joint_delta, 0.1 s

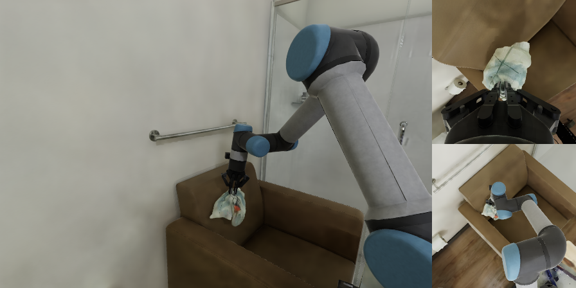R joints -210 -53 97 -137 -83 14, 644 -183 24, 10 7 -99, -69 -72 -12, 10. Camera 150 542 448, 62 -75 -23, -77 -64 2

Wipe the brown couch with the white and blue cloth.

R484491569338519370490
